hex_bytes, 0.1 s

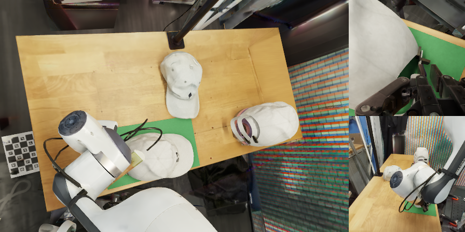R 135 843 -72, 44 82 -37, -79 15 -60, 11. Camera 886, 37 92 13, 93 -38 0

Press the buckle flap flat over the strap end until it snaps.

80082380081F7F97F0DE7
